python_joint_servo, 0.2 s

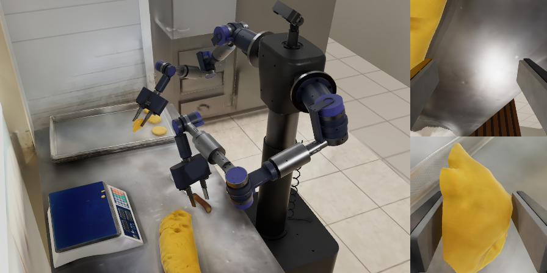R joints 94 -49 -80 -109 48 66 -17, 537 -408 116, 67 30 -68, 56 -80 20, 43. L joints 17 70 -12 -86 -79 118 -12, 447 273 140, -14 40 -90, -93 -36 -1, 58. Camera 864 1473 1310, -28 -78 -56, -94 34 0
right.servo_j([1.642, -0.854, -1.404, -1.903, 0.833, 1.160, -0.302])
right.gripper.move(0.043)
left.servo_j([0.291, 1.228, -0.211, -1.495, -1.372, 2.061, -0.203])
left.gripper.move(0.058)

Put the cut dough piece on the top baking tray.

right.servo_j([1.630, -0.863, -1.420, -1.880, 0.821, 1.130, -0.313])
right.gripper.move(0.041)
